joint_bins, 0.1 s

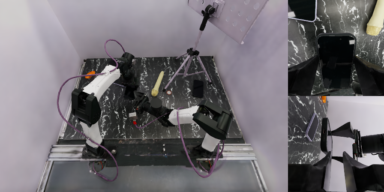R joints 57 101 42 52 1 -92, 298 91 162, 54 83 -13, 3 14 99, 25. L joints -24 109 98 -55 1 -16, 385 118 142, 38 -19 -91, -17 -98 13, 75. Camera -122 23 851, 51 2 -86, 0 -100 -2

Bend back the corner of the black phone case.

128 128 128 128 128 128 69 128 128 128 128 128 128 97
